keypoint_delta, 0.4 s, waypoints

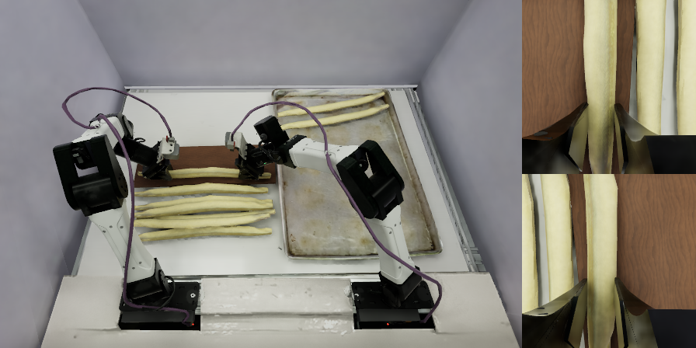R -61 818 476, -80 60 4, 6 2 100, 27. L -285 818 473, 68 73 5, 9 -2 -100, 26. Camera 859, 1 87 50, 100 -1 0

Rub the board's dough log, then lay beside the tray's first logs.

R494481546502500516500498487 L497486540498501516500500487
